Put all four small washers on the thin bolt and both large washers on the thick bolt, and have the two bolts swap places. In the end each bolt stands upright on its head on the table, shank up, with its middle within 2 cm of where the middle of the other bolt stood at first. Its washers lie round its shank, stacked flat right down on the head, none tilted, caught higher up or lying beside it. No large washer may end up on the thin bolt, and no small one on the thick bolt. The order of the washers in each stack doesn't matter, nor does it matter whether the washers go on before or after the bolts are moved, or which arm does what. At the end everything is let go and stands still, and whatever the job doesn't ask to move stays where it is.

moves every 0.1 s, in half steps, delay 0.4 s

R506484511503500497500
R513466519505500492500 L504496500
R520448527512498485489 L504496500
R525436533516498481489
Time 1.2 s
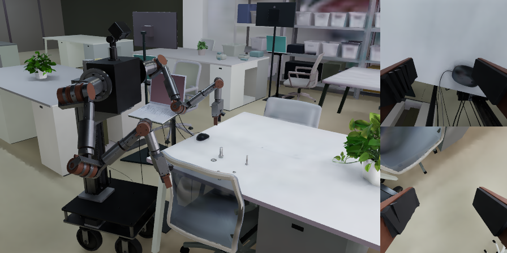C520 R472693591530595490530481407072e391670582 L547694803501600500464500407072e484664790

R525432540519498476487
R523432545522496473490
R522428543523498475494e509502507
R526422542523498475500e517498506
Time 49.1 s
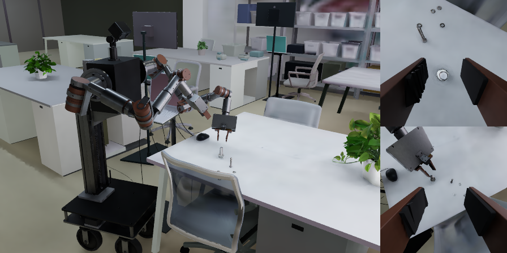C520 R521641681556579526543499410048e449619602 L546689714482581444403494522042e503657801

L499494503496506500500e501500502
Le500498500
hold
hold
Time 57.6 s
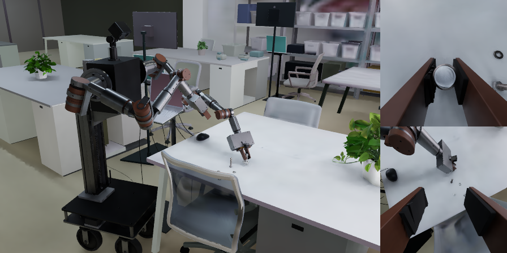C520 R521641681556579526543499410048e449619602 L581709690530577444412499452020e512640792

L500504500
L498504501
hold
L500504500
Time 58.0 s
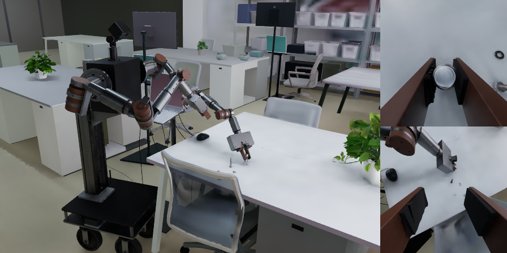C520 R521641681556579526543499410048e449619602 L581709690531577444412500452020e512640792

L500506500
L500500500
L500500500
hold
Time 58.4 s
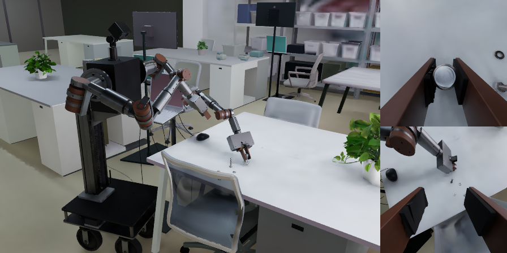C520 R521641681556579526543499410048e449619602 L582709689531576443412500452020e512640791

L500500500
L498498501
hold
hold
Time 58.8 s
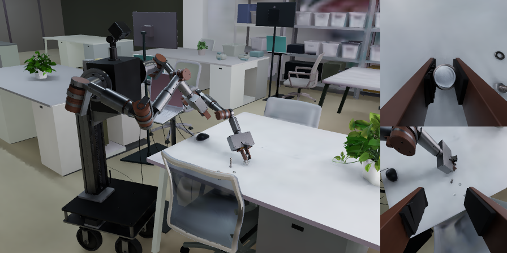C520 R521641681556579526543499410048e449619602 L582709689531576443412500453020e512639791

hold
hold
L500500500500500500525
L500500500500500500525
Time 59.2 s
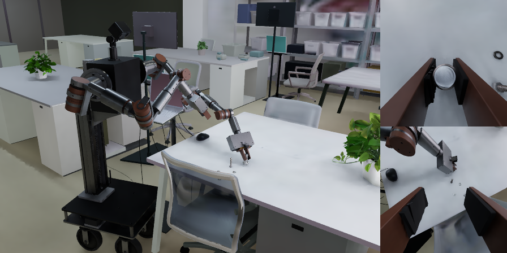C520 R521641681556579526543499410048e449619602 L581709689530577443412500453020e512639791

L500500500500500500510
hold
hold
hold
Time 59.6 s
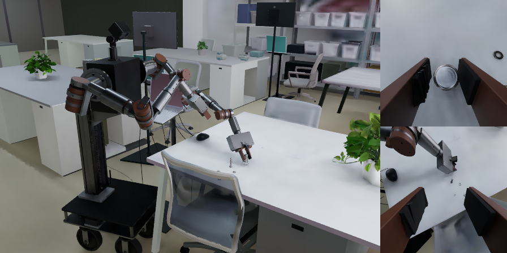C520 R521641681556579526543499410048e449619602 L581709689530577443412500453039e512640791

L503490501
L503482501
L503480501
L503480501
L504482500
L503490501
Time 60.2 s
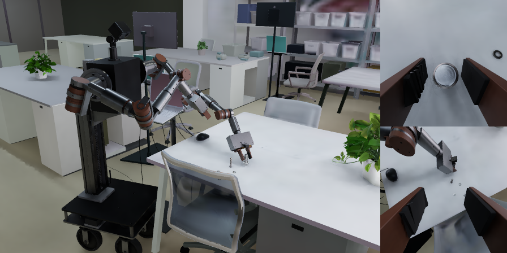C520 R521641681556579526543499410048e449619602 L581709689530577444412500452044e512640791

R500500500500500500485 L500490500
R499500498500500500485 L501488502
R500500500500500500495 L503488501
L502490499
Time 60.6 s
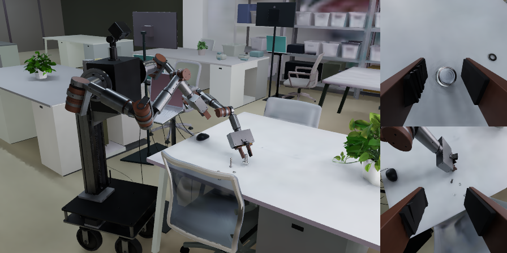C520 R521641681556579526543499410048e449619602 L581705689530577444412500452044e513639793

L500490500
L500490500
L500492500
L500492500
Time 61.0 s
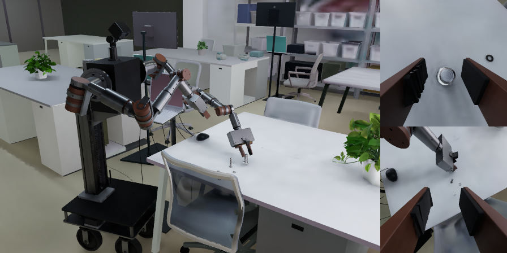C520 R521641681556579526543499410035e449619602 L581703690530577444412499452044e514639793

L500492500
L500494500
L500494500
L502496499
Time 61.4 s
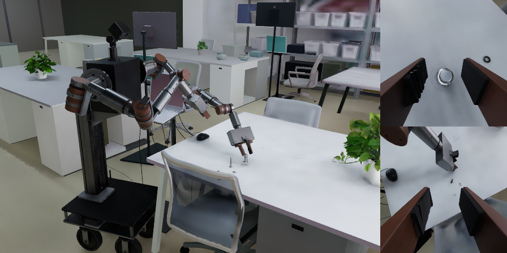C520 R521641681556579526543499410035e449619602 L581701690530577444412499452044e514638794

L502496499
L500494500
L500494500
L500494500
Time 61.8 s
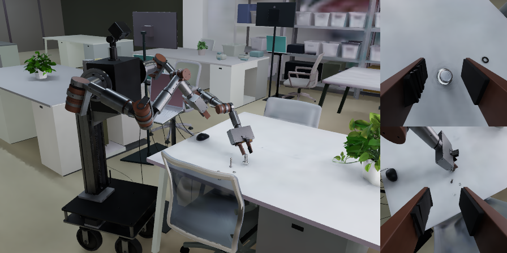C520 R521641681556579526543499410035e449619602 L581700690530577444412499452044e514638794

L500494500
L500496500
L500496500
L500494500
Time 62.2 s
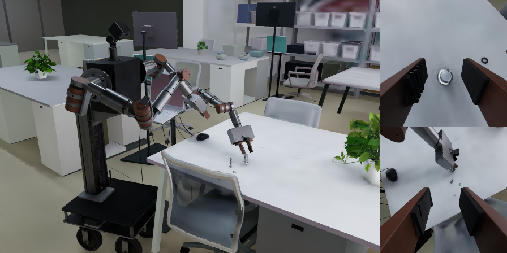C520 R521641681556579526543499410035e449619602 L581699690530577444412499452044e515638794

L500496500
hold
hold
hold
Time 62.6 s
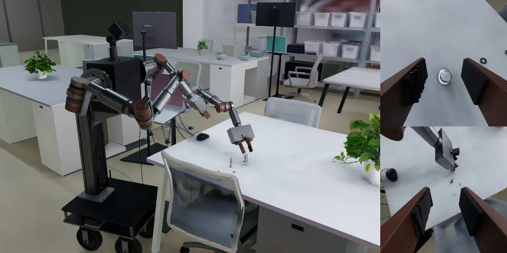C520 R521641681556579526543499410035e449619602 L581698690530577444412499452044e515638794

hold
L509488507503500501500e503492497
L524460523510498503500e509470490
L534430541517498505500e513448482
L529412545518500508500e513438478
L515416539515500512500e509440479
L504442522507502508500e506458487
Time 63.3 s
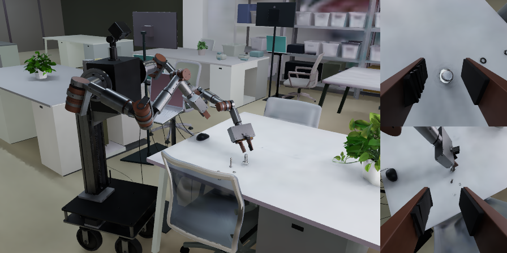C520 R521641681556579526543499410035e449619602 L583695691530579446412500452044e516636794

L500476506e503484497
L501496502
hold
hold
